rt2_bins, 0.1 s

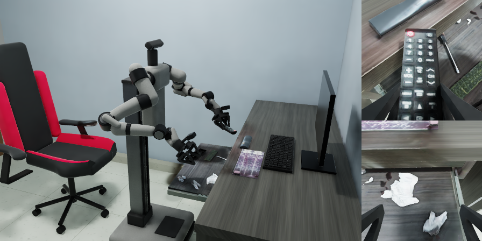R 398 -302 138, 84 -3 -54, -3 -100 1, 89. L 450 149 152, 57 -54 -62, -68 -73 2, 42. Base. Camera 824 -1692 877, -32 88 -34, 94 34 0

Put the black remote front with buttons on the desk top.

0 128 128 128 128 128 128 3 139 130 129 130 129 131 175 128 128 128
